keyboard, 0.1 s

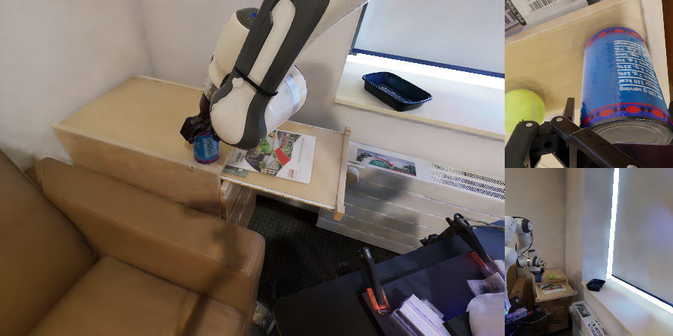R -107 419 532, -35 88 31, -67 0 -74, 89. Camera 451, 4 71 70, 100 -5 0

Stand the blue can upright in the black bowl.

> a1 f1 w1 x4
